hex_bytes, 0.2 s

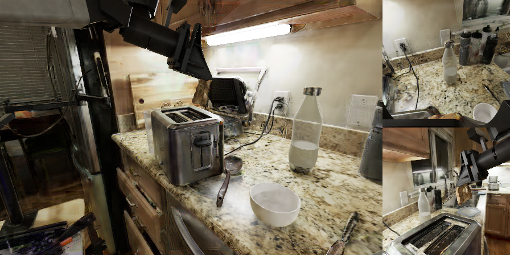R 28 23 476, 89 34 29, 29 4 -96, 52. Camera 341, -1 30 95, 100 3 0

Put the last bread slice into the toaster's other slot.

80D5E782087189C7E4541
